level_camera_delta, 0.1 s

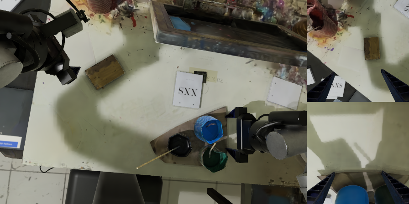R 373 859 -69, -10 99 0, 0 0 -100, 103. L -121 687 154, 34 91 22, 54 0 -84, 101. Camera 873, 14 99 4, 99 -14 0

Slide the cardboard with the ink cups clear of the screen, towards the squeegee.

R498500498500500500500 L500500500500500500501
